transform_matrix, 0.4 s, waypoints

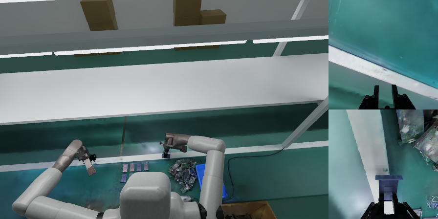R 468 -70 56, 5 21 -98, -99 16 -1, 15. L 434 454 114, 15 9 -98, -49 87 0, 24. Camera -121 -63 1201, 68 -3 -73, -7 -100 -3
right matrix: -0.151 -0.987 0.046 0.468 -0.965 0.158 0.212 -0.070 -0.216 -0.012 -0.976 0.056; gripper: 0.015
left matrix: -0.855 -0.495 0.153 0.434 -0.487 0.869 0.087 0.454 -0.175 0.000 -0.984 0.114; gripper: 0.024

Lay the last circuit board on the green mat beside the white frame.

right matrix: -0.662 -0.734 0.151 0.416 -0.715 0.679 0.167 -0.007 -0.225 0.003 -0.974 0.052; gripper: 0.000
left matrix: -0.855 -0.495 0.152 0.434 -0.488 0.869 0.086 0.454 -0.175 0.000 -0.985 0.114
